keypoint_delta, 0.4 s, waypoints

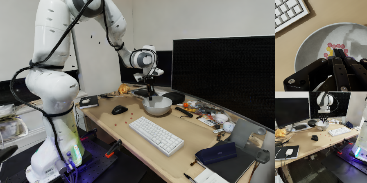R 74 376 888, 1 100 -2, -14 3 99, 5. Camera 503, -1 34 94, 100 4 0

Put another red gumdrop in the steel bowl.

R564581527499502510499500501
